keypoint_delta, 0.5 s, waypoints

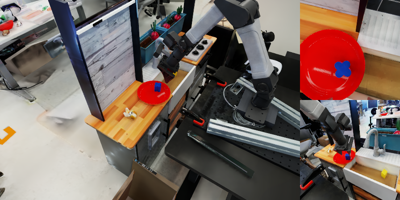R 100 684 789, -47 88 12, 30 3 95, 59. Camera 880, 0 74 68, 100 0 0

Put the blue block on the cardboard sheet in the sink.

R483487492506504490498500502
